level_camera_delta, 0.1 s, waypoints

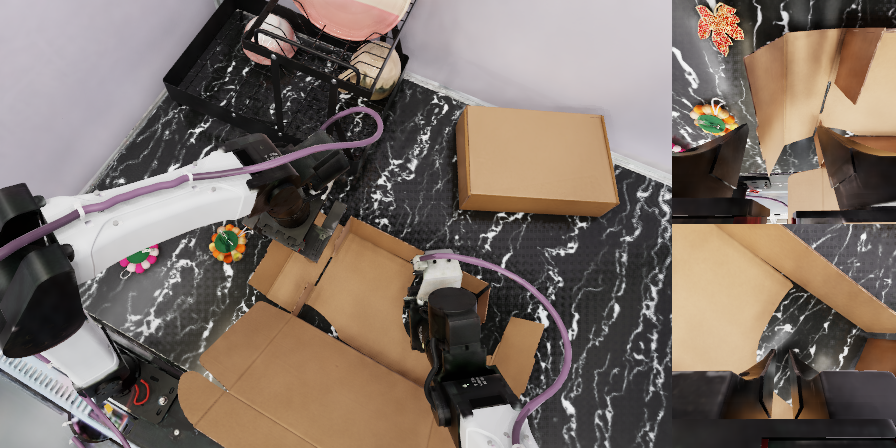R 140 729 116, -6 75 66, 99 -3 12, 15. L -81 681 226, 7 99 13, 88 0 -48, 83. Camera 750, -1 94 35, 100 1 0

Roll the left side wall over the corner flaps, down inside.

R490504496497494503501 L501499500501498500459
